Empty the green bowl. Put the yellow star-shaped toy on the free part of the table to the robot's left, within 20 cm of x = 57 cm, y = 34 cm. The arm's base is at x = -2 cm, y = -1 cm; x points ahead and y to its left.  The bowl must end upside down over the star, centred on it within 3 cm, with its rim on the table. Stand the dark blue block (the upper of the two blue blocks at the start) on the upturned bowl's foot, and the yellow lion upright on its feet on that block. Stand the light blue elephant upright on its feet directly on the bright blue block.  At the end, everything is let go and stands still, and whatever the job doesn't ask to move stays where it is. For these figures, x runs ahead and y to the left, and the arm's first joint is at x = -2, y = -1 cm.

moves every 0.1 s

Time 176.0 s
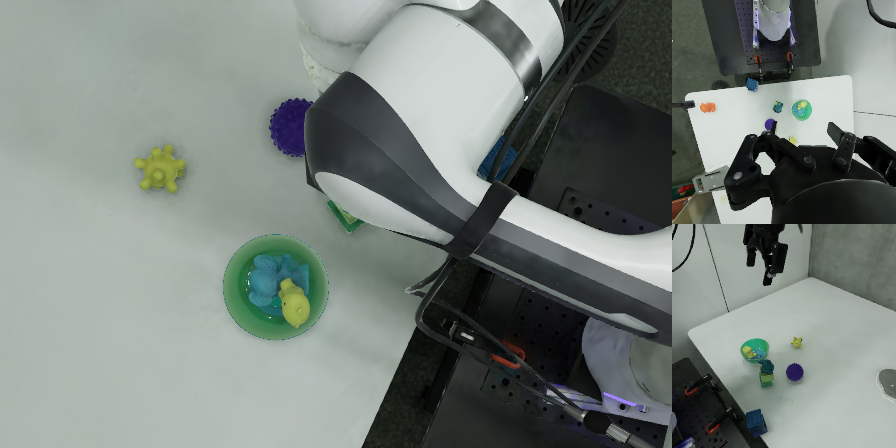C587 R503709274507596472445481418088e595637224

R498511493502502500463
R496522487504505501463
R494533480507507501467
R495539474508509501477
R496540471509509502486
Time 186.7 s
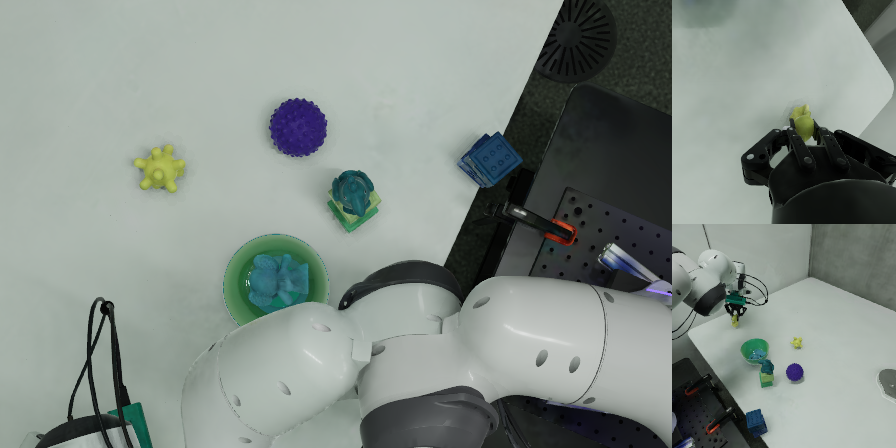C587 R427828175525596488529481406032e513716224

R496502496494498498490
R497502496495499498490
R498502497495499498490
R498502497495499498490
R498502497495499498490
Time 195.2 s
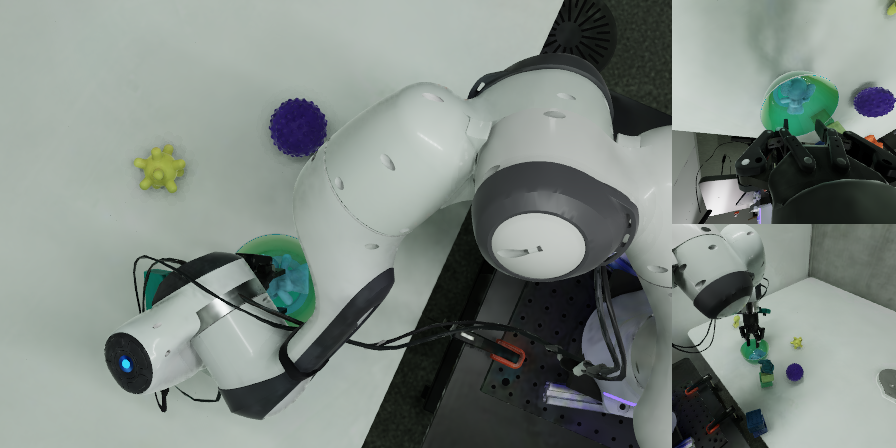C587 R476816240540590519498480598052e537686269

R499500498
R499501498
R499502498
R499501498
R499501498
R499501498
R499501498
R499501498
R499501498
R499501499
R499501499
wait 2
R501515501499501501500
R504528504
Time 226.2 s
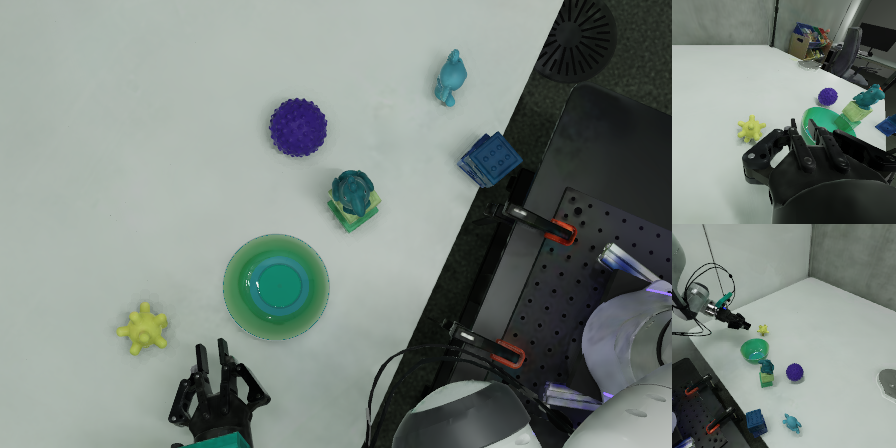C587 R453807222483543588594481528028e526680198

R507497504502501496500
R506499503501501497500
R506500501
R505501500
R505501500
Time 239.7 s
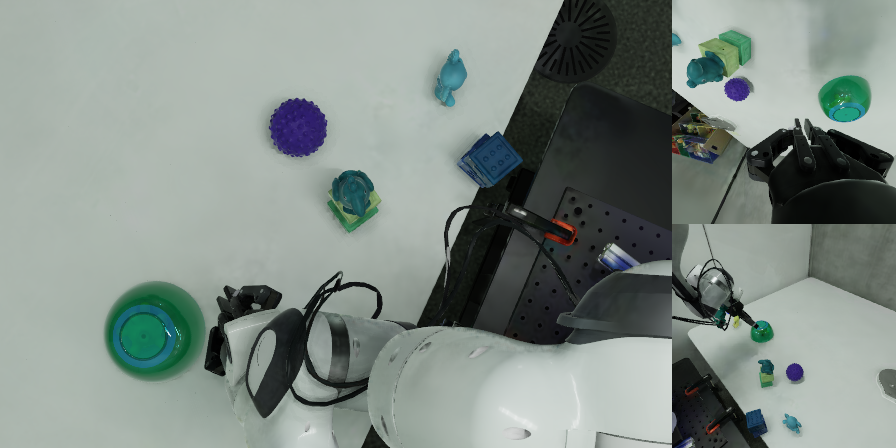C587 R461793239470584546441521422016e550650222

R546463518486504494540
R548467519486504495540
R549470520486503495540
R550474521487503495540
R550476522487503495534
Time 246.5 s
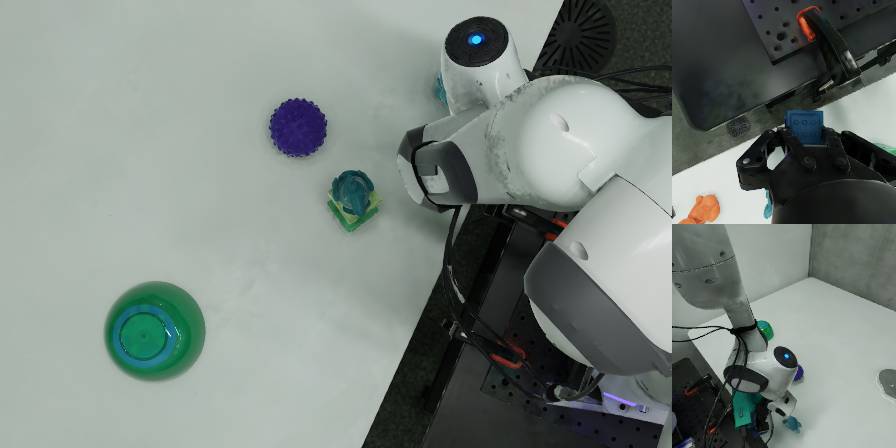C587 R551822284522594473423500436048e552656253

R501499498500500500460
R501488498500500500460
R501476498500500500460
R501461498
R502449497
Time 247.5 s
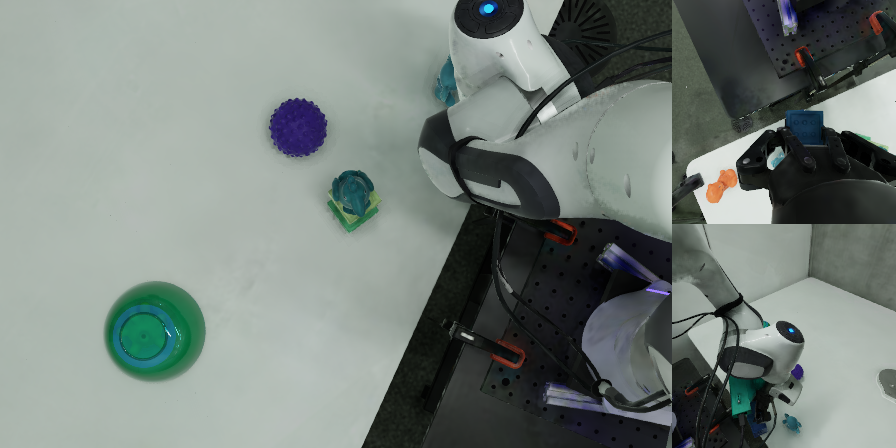C587 R550799287521594474424499435048e571643242

R503441487
R494447483
R486452479
R476461475
R469469473501499497490
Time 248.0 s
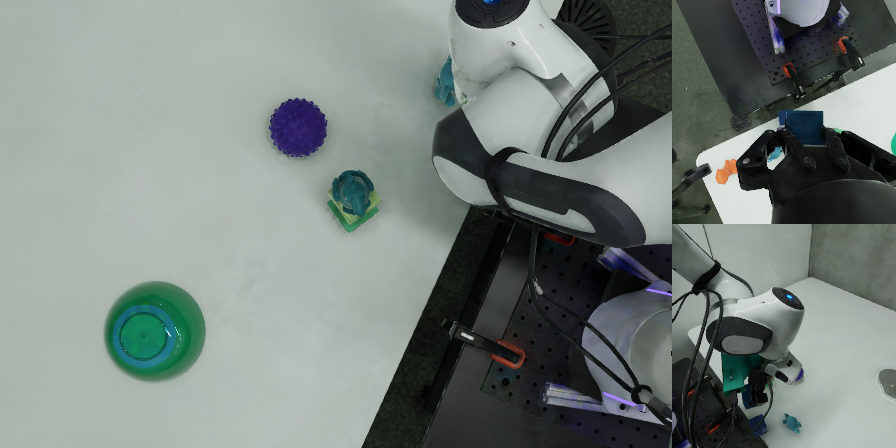C587 R545783283519594473423497436048e588638235

R465476473501499497490
R462481474501499496490
R460484475500500496490
R459486475500501496490
R458489475500501496490
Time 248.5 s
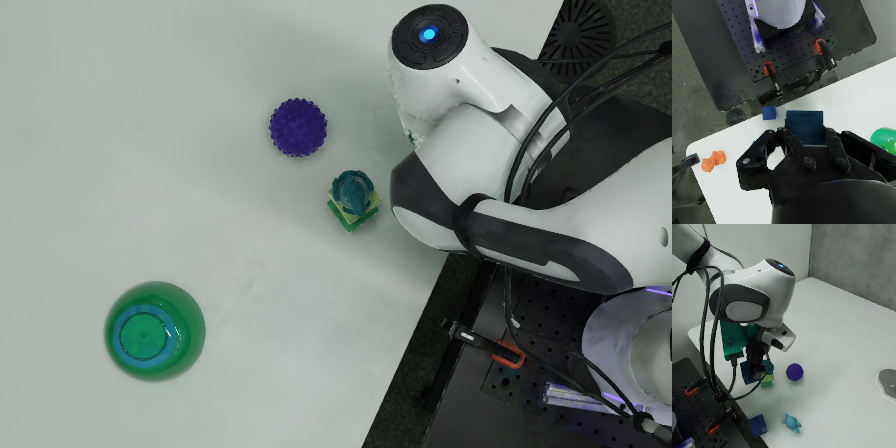C587 R530776274519595475425497434048e588638232

R458491476500501496490
R458495476500501495490
R457497477500501495490
R457498477499501495490
R457499478499501495490
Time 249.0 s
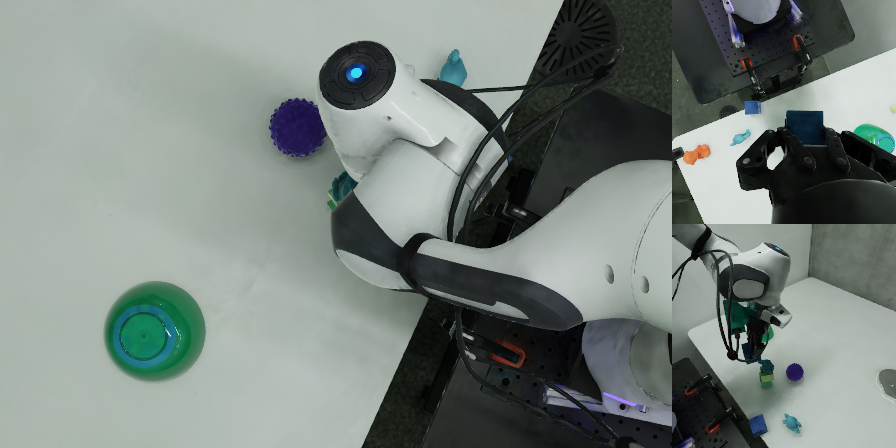C587 R514774265519595475426497433048e582638231

R457500478500501495490
R456501478500501495490
R456502477500501495490
R456503477500501495490
R456504477500500494490
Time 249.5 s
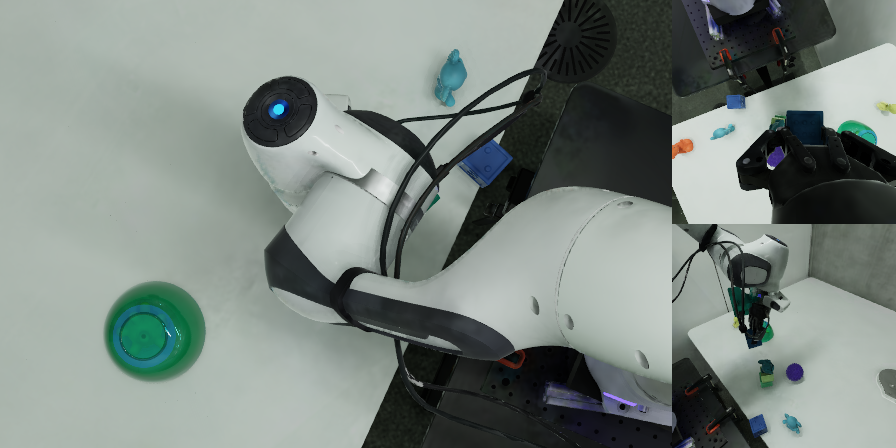C587 R497774257519595475427496432048e571641230

R456505477500500494490
R455506477500501495490
R455506477501501495490
R455507478501501495490
R455508477501501495490
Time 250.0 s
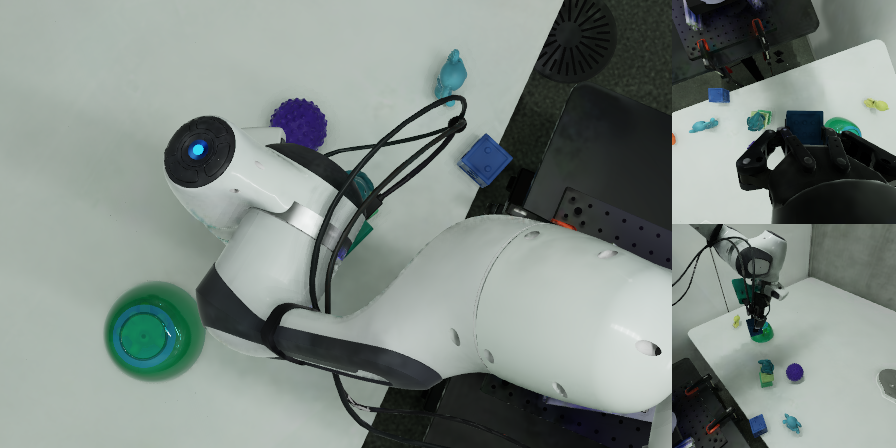C587 R481776249520595475428496431048e560645229

R455509477501501495490
R455510477501501495490
R455511478501501495490
R455512478501501495490
R455514478501501495490
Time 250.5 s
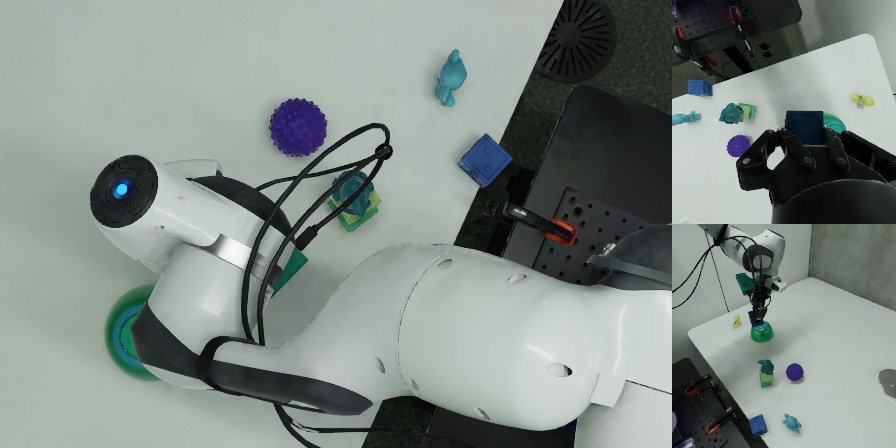C587 R465778241520595475429496430048e549651228

R455515477501501495490
R456517477501501495490
R456518477501501495490
R456520478501501495490
R456521478502501495490
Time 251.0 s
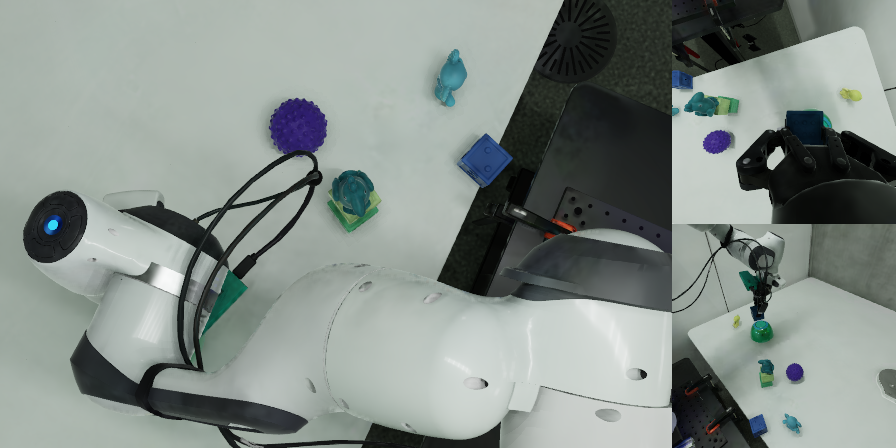C587 R449784233521594474430496429048e537661227

R457524479502501495490
R458526479502501496490
R460531479502501496490
R462534480502501496490
R467537483502501495490
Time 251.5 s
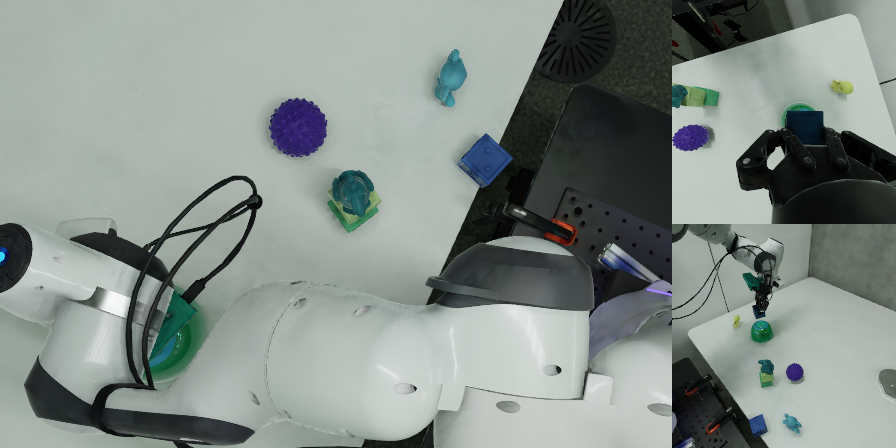C587 R435793227521594474431496428048e527674226

R473536486502501495490
R479531489502501496490
R486527492502501496490
R491522493502501496490
R494519494502501496490
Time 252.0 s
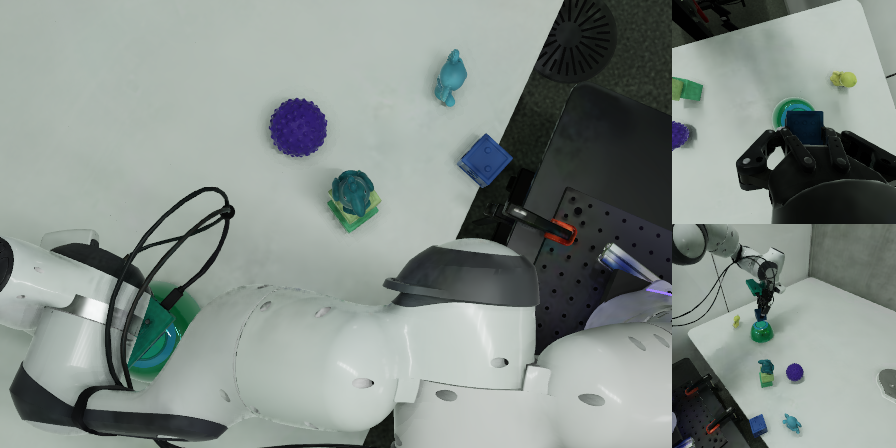C587 R429804224522594474431496428048e520685226

R496515494503501497490
R498513495503501497490
R499512495503501497490
R499512496503502497490
R499512496503502497490
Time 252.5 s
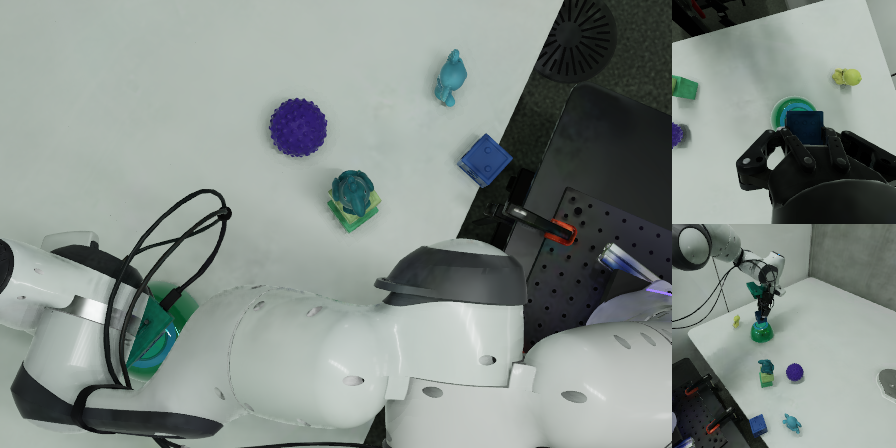C587 R429808224523594474431497427048e519689226

R499513496503502497490
R499511496503502498490
R499508496503502498490
R498505496503502498490
R498503496502502498490
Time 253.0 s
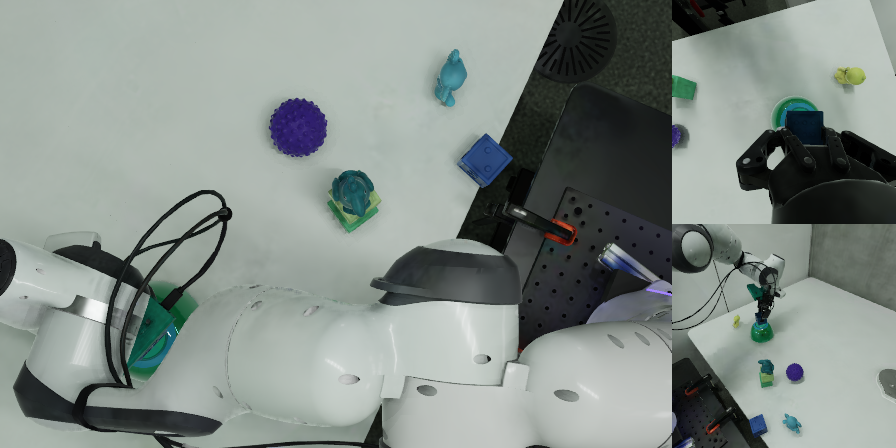C587 R429810224524594474431497427048e518691226

R498503496502502498490
R499503496503501498490
R500504496502501498490
R501503497
hold
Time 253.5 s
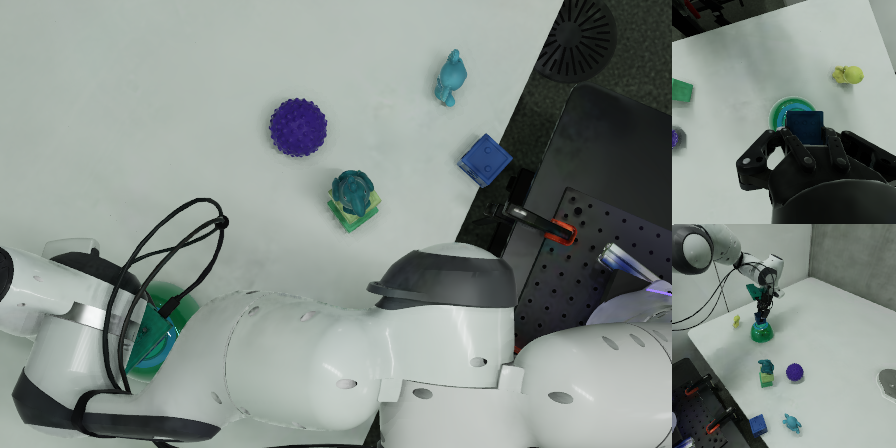C587 R428811222524594475430498429048e518692225

R502499503
R502498504
R501498504
R501499502
hold
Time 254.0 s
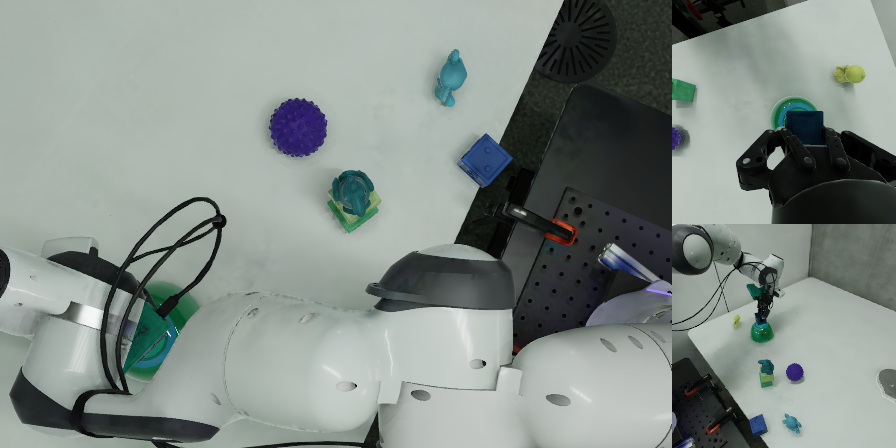C587 R428811223525594476430500428048e517693225

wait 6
R503504498
R505508495
R505510496
R503512496
R501512498
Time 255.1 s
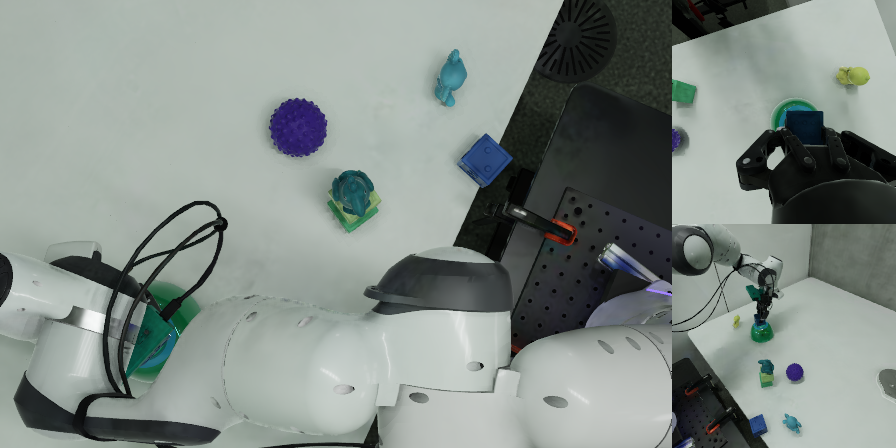C587 R430813222526593476431501428048e517693224

R499512500
R497509500
R496506500
R496503500
R495502500
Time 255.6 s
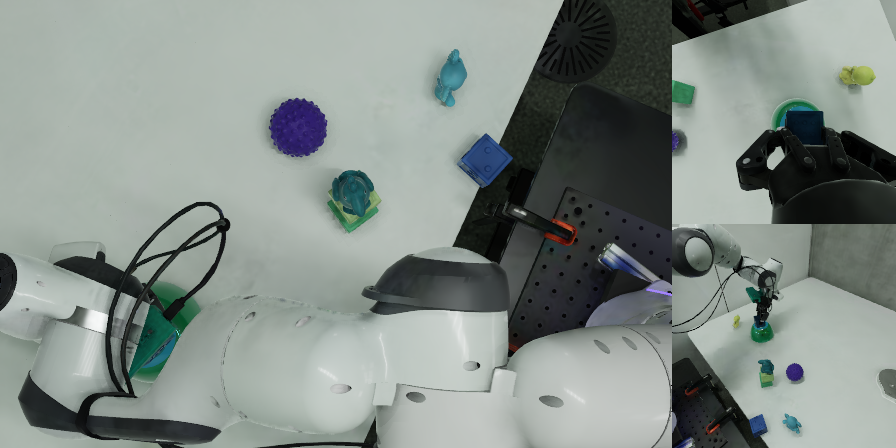C587 R430815222527593476431501428048e517694224

R495501500500500502526
R496501500500500502526
R498501499500500501526
R499501499500500501519
R500488499500500500510
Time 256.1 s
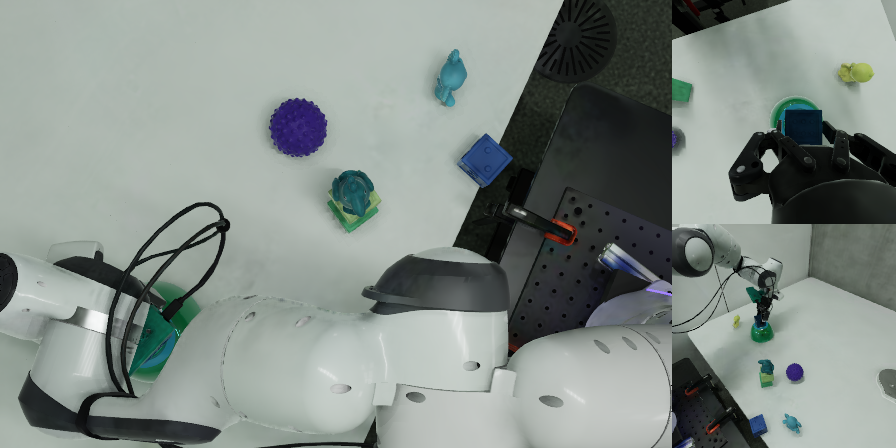C587 R429815222525594476430500428074e517694224

R501474499
R501461497499497502500
R502449496499494504500
R506447486498489506500
R510450477498485507500
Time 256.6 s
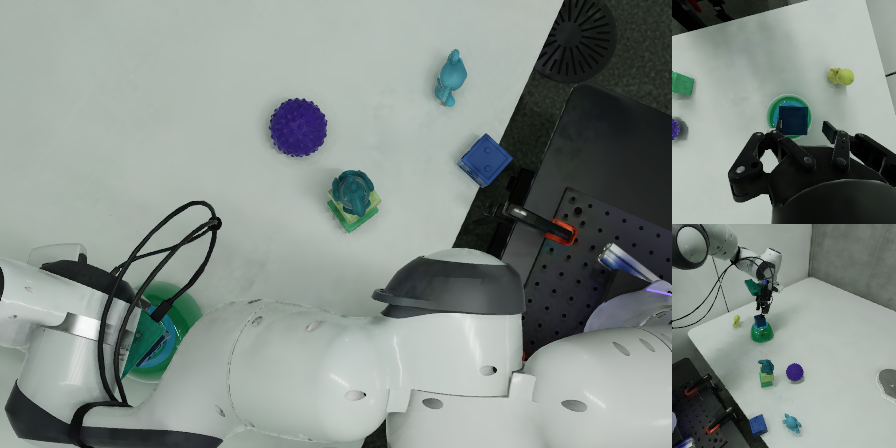C587 R425803220520595477434495425075e519688223

R512463466499483508488
R511475459499482509488
R511488455500482509491
R511497455500482509500
R510503458501482509500
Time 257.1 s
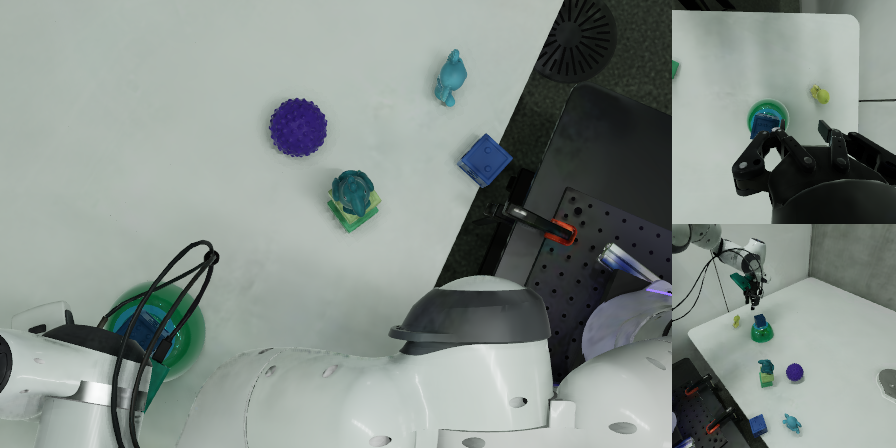C587 R425797204513597479452488413062e523679218

R508506460501482509500
R507509462501482509500
R506511462501482509500
R506513465501483509500
R505514470501484508500
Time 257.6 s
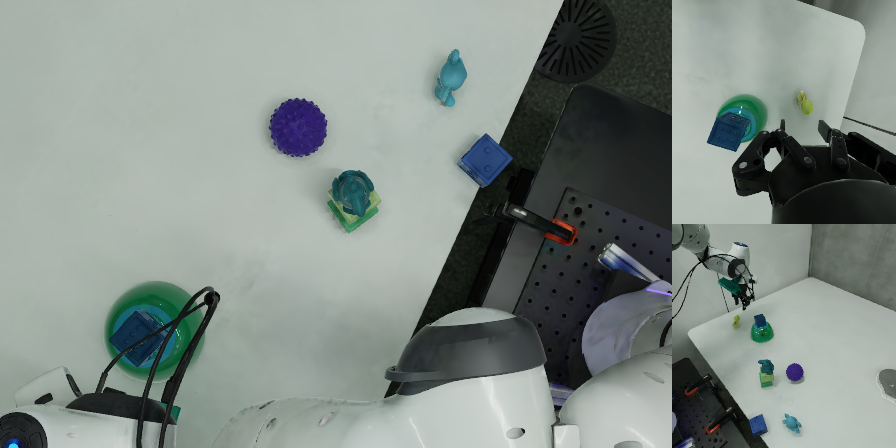C587 R425802187505598482473484405062e524679212

R505512478501487506500
R503513485501489505500
R502513490501491504500
R501512492501492504500
R502511493501493503500
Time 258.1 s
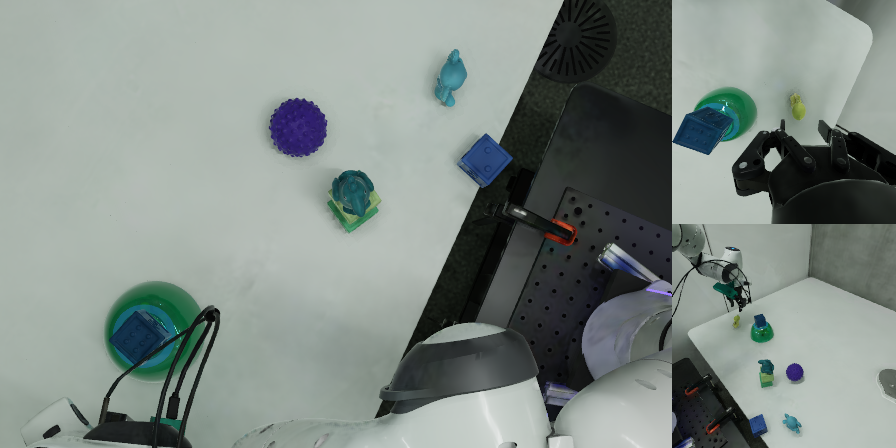C587 R425807181501599483485483403062e524680209

R502510495501494503500
R502509497501495502500
R502509498501495502500
R502510499501496502500
R502509499501496501500
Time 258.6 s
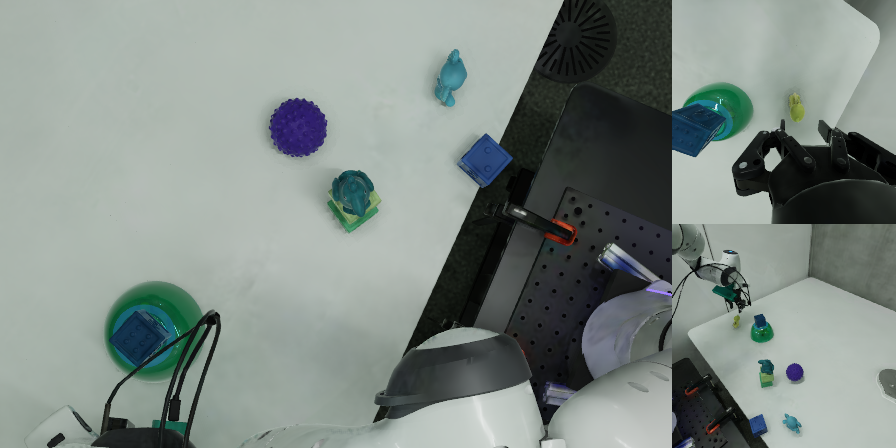C587 R425810179499599484490484402062e523681208

R502507499501497501500
R502504500
R501501501
R501500501
R502500502
R502500502
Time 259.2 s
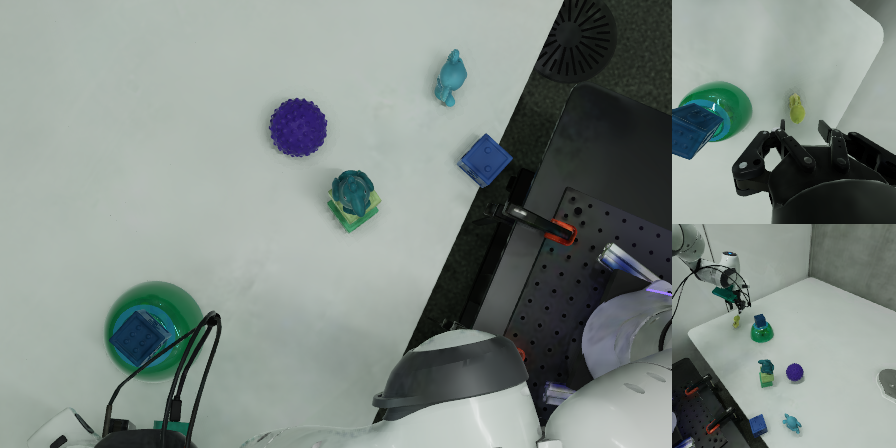C587 R425812178499599484491484402062e523682208

R502500502
R502500501
R502500501
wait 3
R500498501
R500507498500495500500
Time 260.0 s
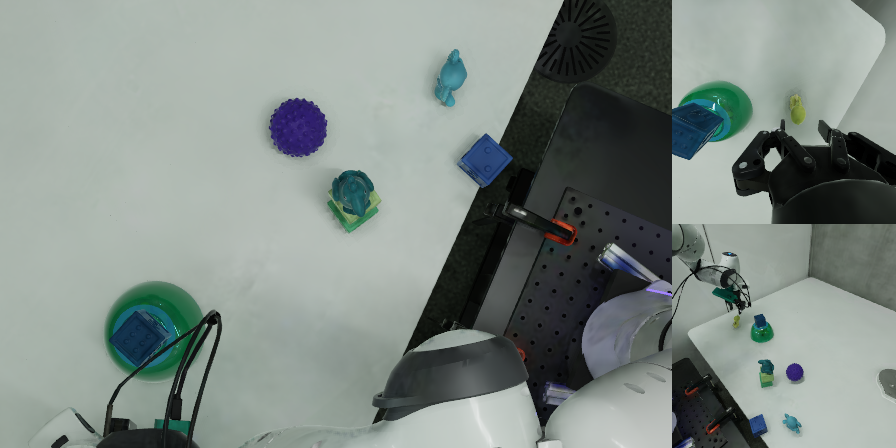C587 R425812179499599484493484401062e523683208

R500516496500490500500
R499526494500490500500
R498534492499492499500
R495538491499496500500
R492540491
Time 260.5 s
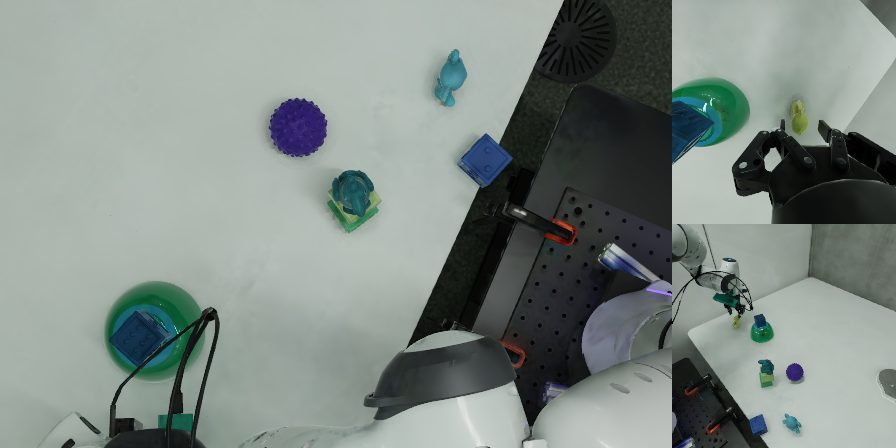C587 R428820177501599485502485401062e521686207

R490536492
R490532492
R489522493
R489514494
R490508494
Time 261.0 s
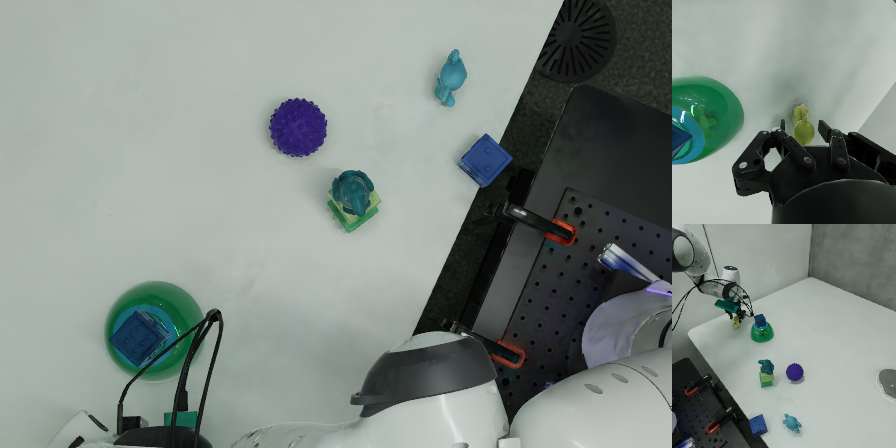C587 R427829176501599485503485401062e518693206

R490505495
R491504495
R492504496
R494505496499500500460
R497505498500500499460
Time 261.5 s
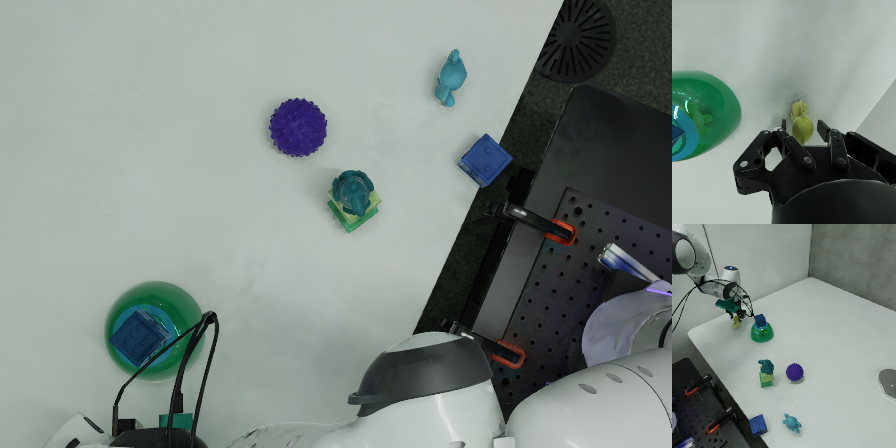C587 R425829175500599484503484401054e518695206

R499504499500500499460
R500502500500500499460
R501499500500500499460
R503499501500500499467
R503491501500500499467
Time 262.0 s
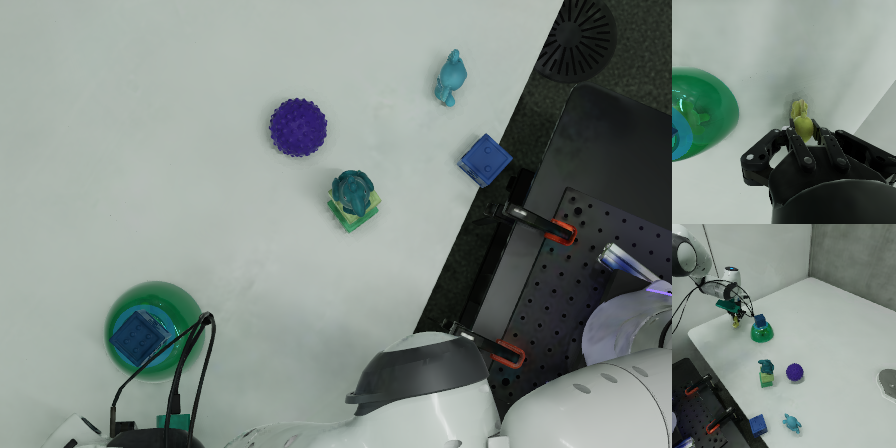C587 R425830175500599484503484401033e518696206

R502483501500500499467
R502470502
R502458504500501500490
R504449508
R507445512500503499490
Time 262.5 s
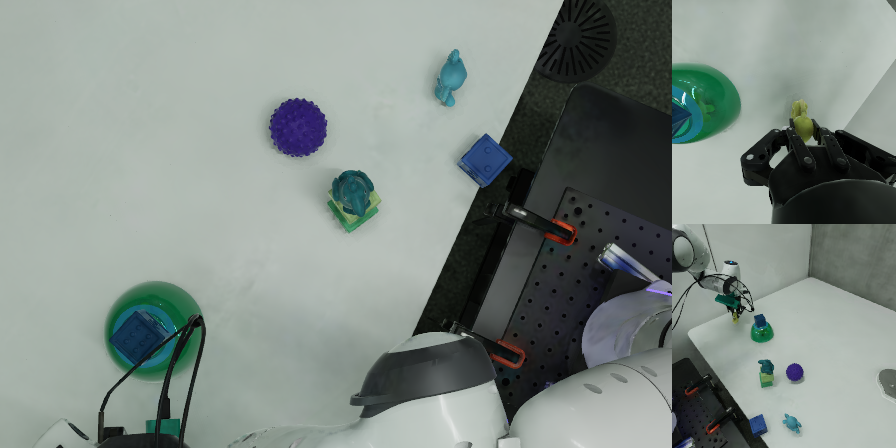C587 R422821174500599484504484401033e519692207

R511446519501503499490
R513448524501504499490
R515451529501504499490
R516453532500504498490
R516456535500504498490
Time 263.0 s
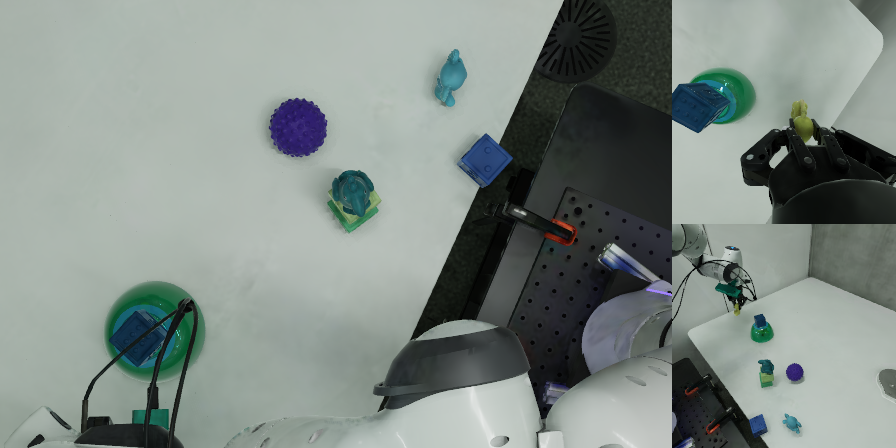C587 R421805182499599484501484401033e523681210

R516458537500504499490
R516462539500503499490
R517464540
R517467541500502499490
R516470542
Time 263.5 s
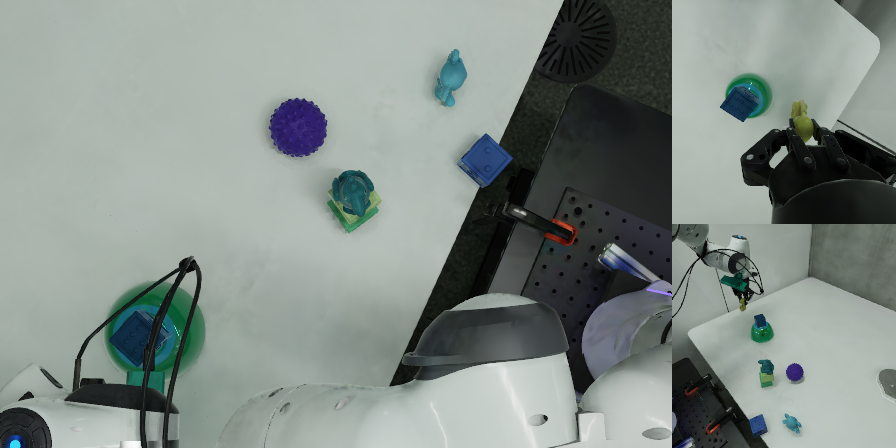C587 R422794196499599485497485401033e527673216

R515473543
R515475544499502500490
R515479544
R515481545499502500490
R515486542
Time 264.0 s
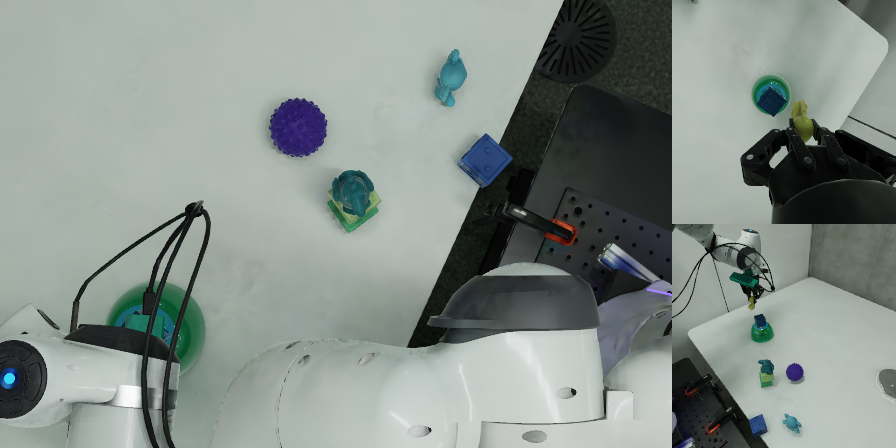C587 R423787212499599486495486401033e530669221

R514490537498502499490
R513492528
R512498520
R511501514
R510504510498501501490
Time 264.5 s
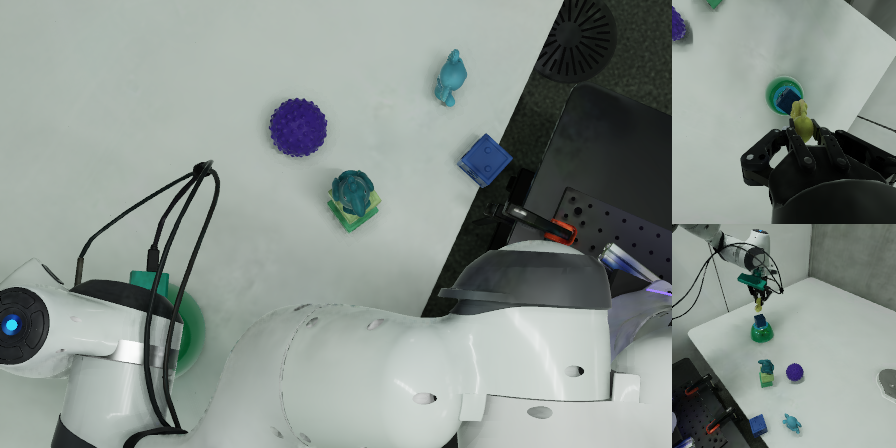C587 R424787223500599486494486401033e530668225

R509504507
R507506504498502501490
R505507502498502502490
R504508501498501502490
R503510500498501502490
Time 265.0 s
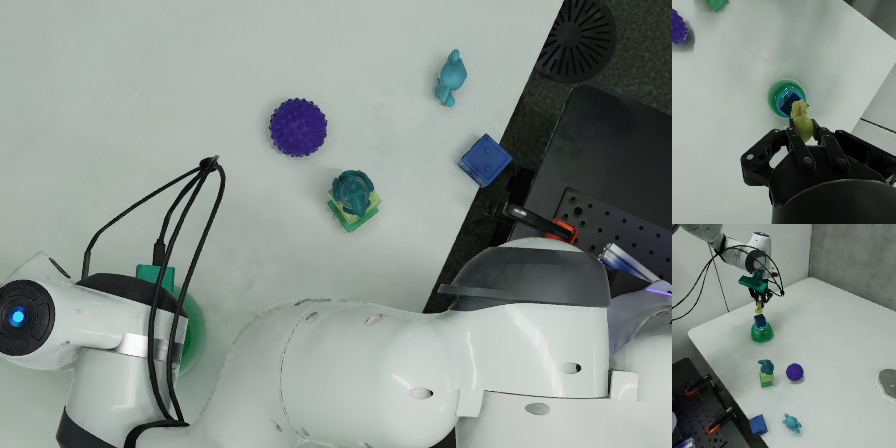C587 R426789224501599486494486401033e530668225

R502509500498501502490
R501506500498501503490
R501503500498501503490
R501501500498501503490
R501500500498502503490
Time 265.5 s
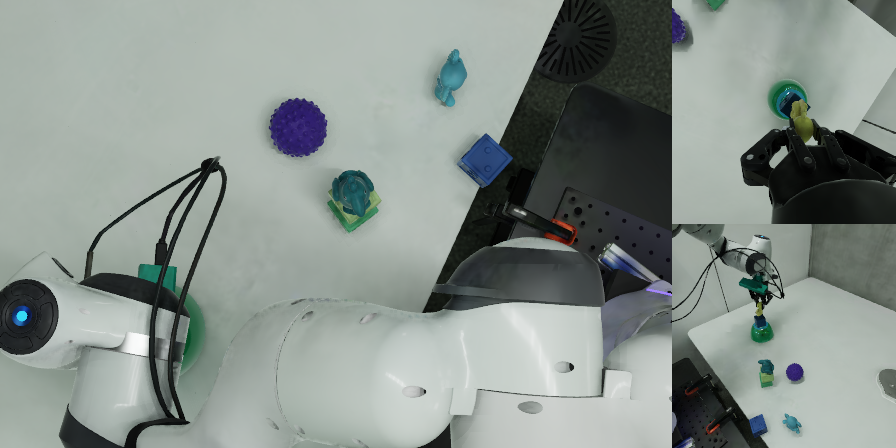C587 R426792224501599486494486401033e530669226

R501499500498502503490
R503499500
R504498501
R504497501
R503495500
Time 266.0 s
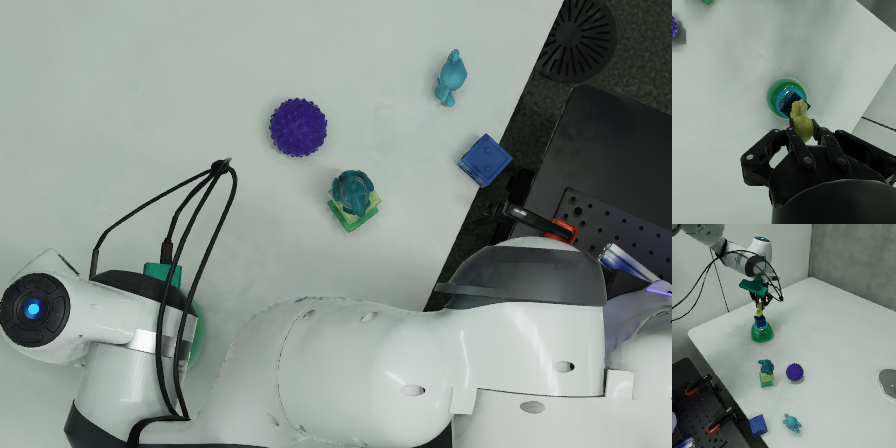C587 R426792224499599485493485401033e530669226

R502495500
R502497500
R501499500
hold
hold
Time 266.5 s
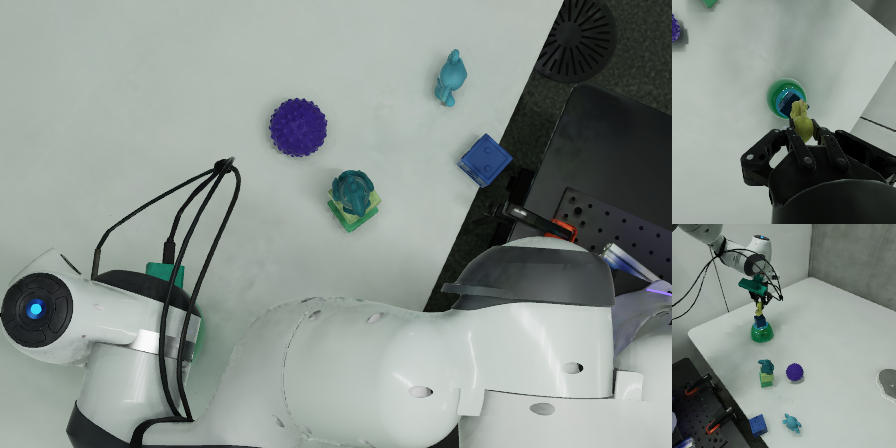C587 R426791224499599485493485401033e531668226

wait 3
R500505500500500502490
R500508499501500504490
R501510499501500506490
R502510498501500504490
R502508497
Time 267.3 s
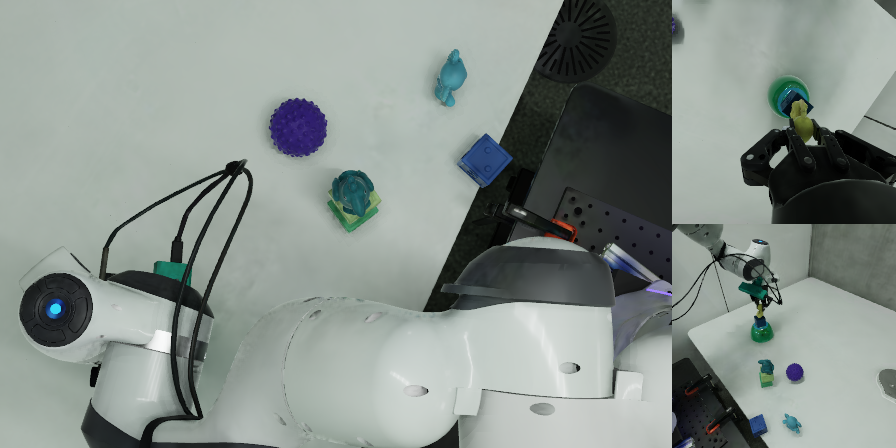C587 R426794225495599486493486401033e531668226

R501506496
R499506495
R499504495
R498504495
R498503495
